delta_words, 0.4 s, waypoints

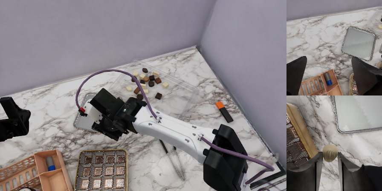R -118 660 248, -49 86 15, 33 2 94, 27. L -350 430 208, -13 42 90, 99 -1 14, 87. Camera 765, 0 85 53, 100 0 0

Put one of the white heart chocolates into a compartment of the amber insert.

R left 28 up 23 near 62 tipaway 2 ccw 9 tipleft 4 close 12 L up 1 tipaway 0
